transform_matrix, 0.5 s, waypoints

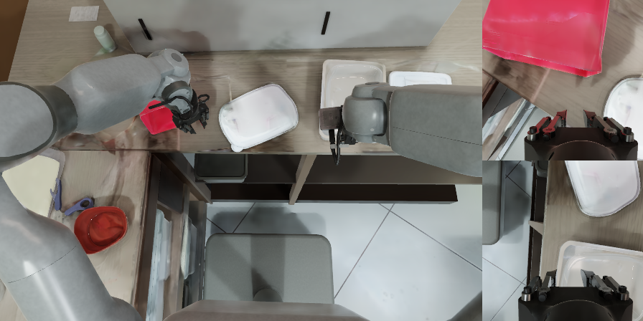R 487 -187 99, 28 -4 -96, 96 9 27, 39. L 508 190 61, 3 -1 -100, 55 -84 3, 28. Camera 148 4 918, 30 7 -95, 2 -100 -7
right matrix: -0.078 0.958 0.277 0.487 0.995 0.093 -0.042 -0.187 -0.066 0.272 -0.960 0.099; gripper: 0.039
left matrix: 0.835 0.549 0.030 0.508 0.549 -0.836 -0.012 0.190 0.019 0.026 -0.999 0.061; gripper: 0.028

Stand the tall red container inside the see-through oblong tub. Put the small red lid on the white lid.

right matrix: -0.456 0.838 0.301 0.477 0.852 0.312 0.421 -0.074 0.259 0.448 -0.856 0.109; gripper: 0.040
left matrix: 0.639 0.768 0.031 0.482 0.769 -0.639 -0.009 0.311 0.013 0.030 -0.999 0.082
